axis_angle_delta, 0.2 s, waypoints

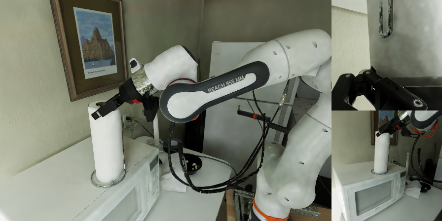R 596 104 571, 83 14 -54, -17 99 0, 86. Camera 227 556 790, 27 -89 -37, -96 -29 0

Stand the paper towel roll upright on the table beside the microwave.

position: 0.0 0.2 2.5; rotation: 0.75 0.55 0.37 0.4; gripper: 4.5
